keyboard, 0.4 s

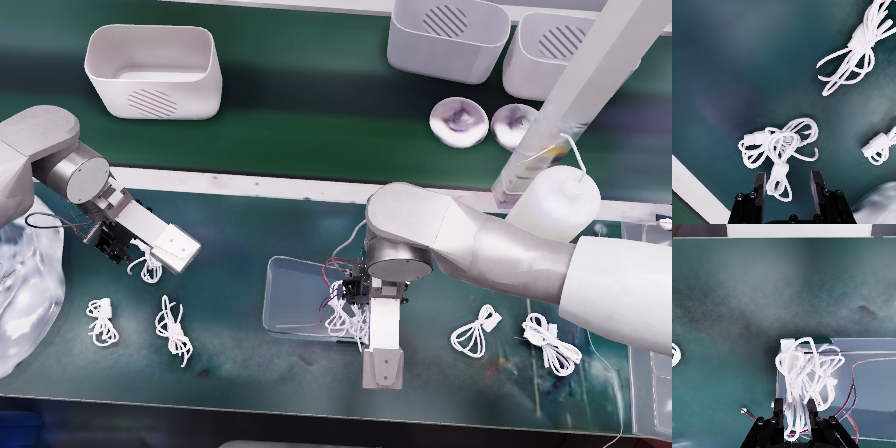R 77 793 225, -1 100 0, -100 -1 7, 20. L -276 806 319, 0 100 0, -54 0 -84, 43. Camera 868, 3 91 40, 100 -3 0

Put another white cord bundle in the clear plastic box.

R> a64 f4 w14 x11 L> w1
